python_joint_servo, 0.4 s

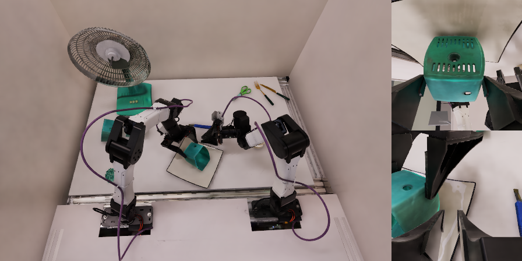R joints 21 111 43 47 -61 -14, 319 -23 81, 9 98 -17, 99 -11 -10, 16. L joints -28 116 86 -64 25 -80, 267 47 87, -25 -34 -91, 80 -60 1, 78. Camera -210 42 964, 55 -3 -84, -5 -100 0
right.servo_j([0.374, 1.942, 0.748, 0.813, -1.068, -0.238])
right.gripper.move(0.016)
left.servo_j([-0.490, 2.025, 1.505, -1.114, 0.443, -1.404])
left.gripper.move(0.078)

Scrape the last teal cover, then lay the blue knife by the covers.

right.servo_j([0.331, 2.094, 1.080, 0.572, -1.014, -0.348])
right.gripper.move(0.040)
left.servo_j([-0.487, 2.034, 1.515, -1.141, 0.446, -1.392])
left.gripper.move(0.055)
